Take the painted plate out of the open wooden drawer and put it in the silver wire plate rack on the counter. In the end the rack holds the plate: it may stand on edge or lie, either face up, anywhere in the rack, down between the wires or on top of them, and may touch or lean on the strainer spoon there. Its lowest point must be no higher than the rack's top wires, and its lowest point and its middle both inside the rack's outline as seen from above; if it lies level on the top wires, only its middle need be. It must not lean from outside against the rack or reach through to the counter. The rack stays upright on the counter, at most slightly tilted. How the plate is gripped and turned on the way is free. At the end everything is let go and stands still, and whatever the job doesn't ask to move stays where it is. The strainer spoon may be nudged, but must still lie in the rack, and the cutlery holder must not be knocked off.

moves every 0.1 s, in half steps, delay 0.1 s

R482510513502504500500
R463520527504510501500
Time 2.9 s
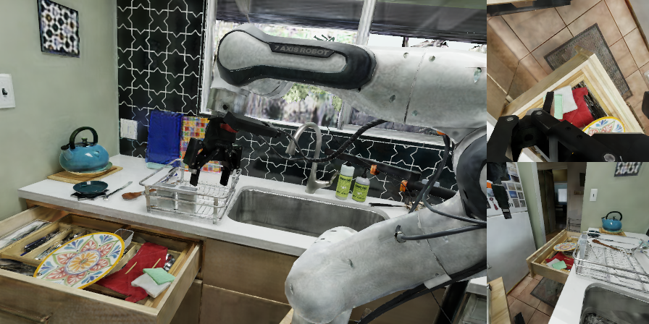C516 R483560391488598486429482432088e585512331

R434536548508518503494
R413552563512524504494
R394568578513528506493
R385580587513532506500
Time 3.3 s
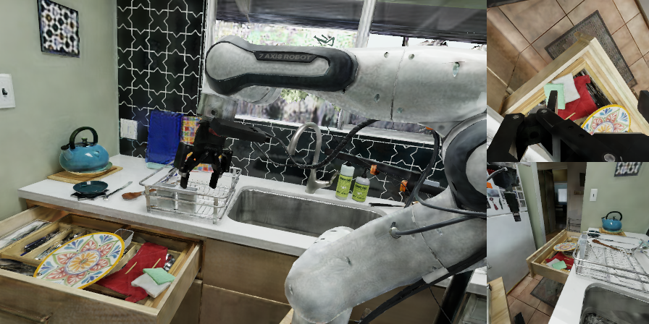C516 R475564397485598491425483436082e581510333

R380588590513534508495
R378594590513534510500
R379600584512534512495
R382604580510536514500
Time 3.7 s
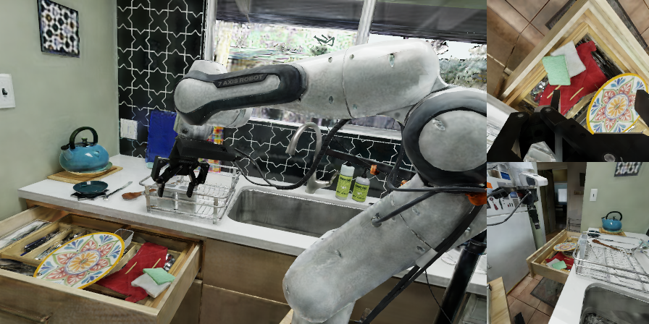C516 R456579411479598503416484449076e567503340

R385610575509536518495
R386614569509536520500
R389620561506536523495
R392626554504536527500
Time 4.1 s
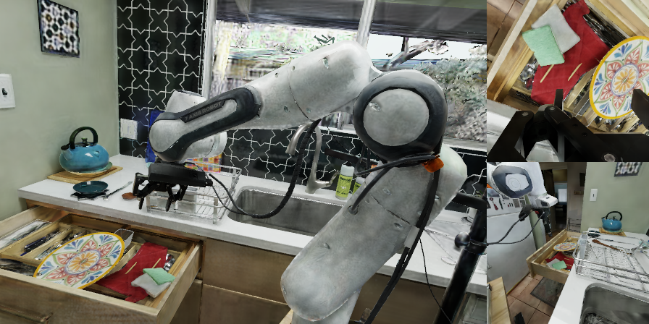C516 R441594420473596511410479461071e554500349

R396632544501536531495
R399638535499538534500
R408640518496540540500
R414640507493540543500
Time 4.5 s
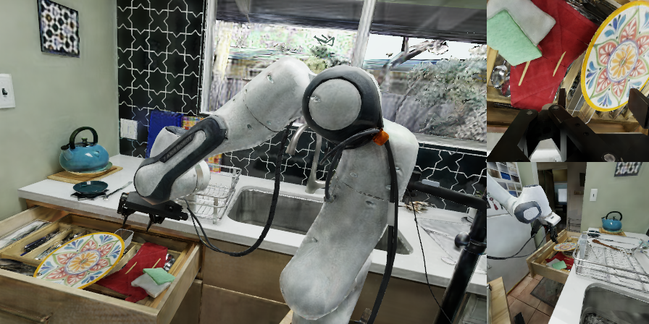C516 R424616426459589519409463479066e536501364

R432622493489536541500
R446604485488534539500
R462572486489528533500
R473548492490524527500
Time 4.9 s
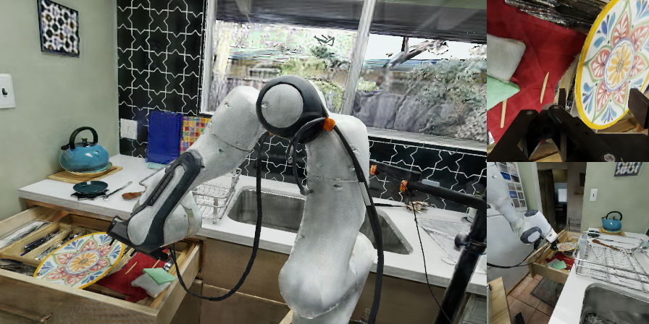C516 R417632423448582523415448493066e522506377

R484524497493516519500
R491506505496510512500
R495496507499506508500
R495490507499504504500
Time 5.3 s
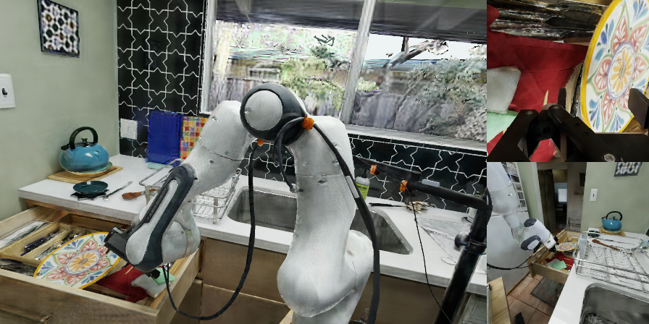C516 R414638422443579524419441501066e516511384

R495488505
R495490503
R495490503
R497492504
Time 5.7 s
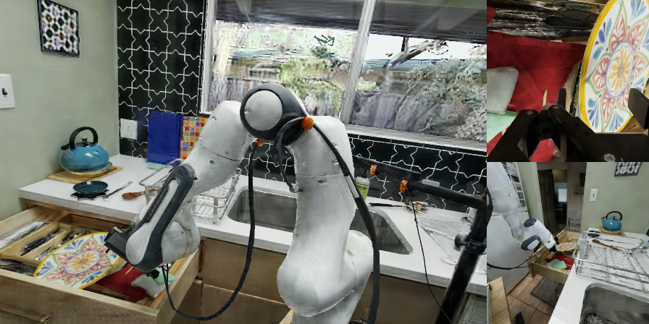C516 R414637422443578524420440502066e516511384

R499494504
R502496502
hold
hold
